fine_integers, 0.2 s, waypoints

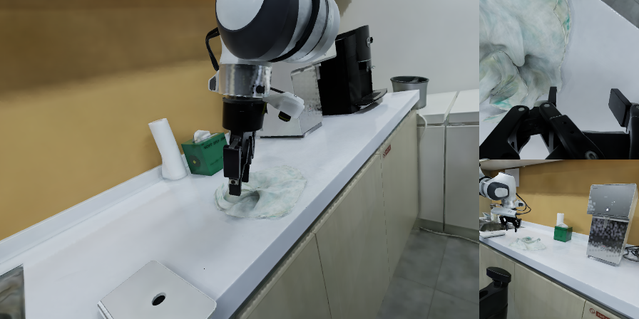R 529 191 89, 22 21 -95, -52 85 7, 55. Camera 191 450 281, 73 -60 -32, -68 -69 -26
52871,19083,8915,-7543,27642,2120,5505

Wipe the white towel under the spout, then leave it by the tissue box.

52750,18432,3731,-7732,27788,914,5514
